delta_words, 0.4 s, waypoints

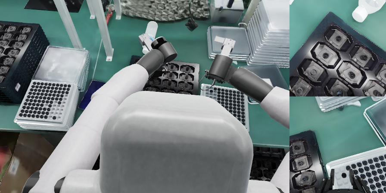R 312 796 576, 22 88 42, 89 0 -47, 31. L 44 858 625, -9 98 19, 88 -1 47, 13. Camera 903, 0 85 52, 100 0 0

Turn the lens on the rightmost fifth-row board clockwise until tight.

R right 1 tipaway 0 open 1 L left 2 down 8 near 4 cw 20 tipleft 1 close 5
